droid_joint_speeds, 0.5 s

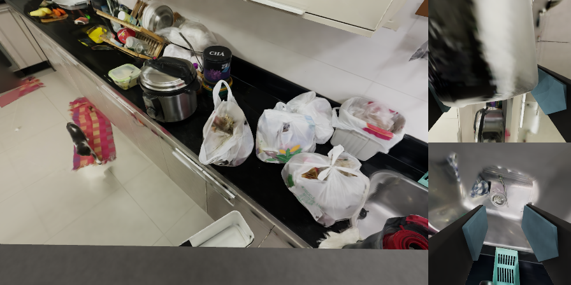R joints 123 -8 35 82 82 -66 29, 254 -758 321, 5 -6 -100, 49 87 -3, 40. L joints -48 -97 116 -85 63 -44 64, 204 63 279, 54 -84 0, 0 0 -100, 73. Torso joints 119. Base. Camera 70 -1 928, 64 -1 -77, 1 -100 1

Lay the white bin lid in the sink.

[0.84, -0.19, 0.29, -0.19, 0.05, -1.03, -0.47, 0.52, 0.00, 0.00, 0.00, 0.00, 0.00, 0.00, 0.00, 0.25, 0.000, 0.000, 0.000, -0.004]
